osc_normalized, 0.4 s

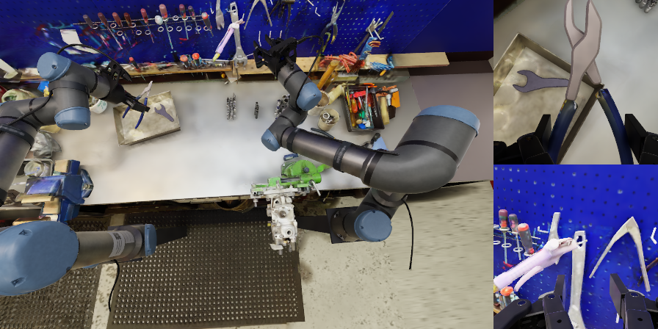R 686 -144 414, 91 40 -13, 42 -90 11, 44. L 553 353 261, 20 -30 -93, -69 -72 9, 68. Camera 68 -29 995, 26 -4 -96, -8 -100 2

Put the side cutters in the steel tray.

[0.422, -0.190, 0.029, -0.360, 0.027, -0.454, 0.01, 0.225, 0.507, -0.422, 0.322, 0.260, 0.228, 0.38]
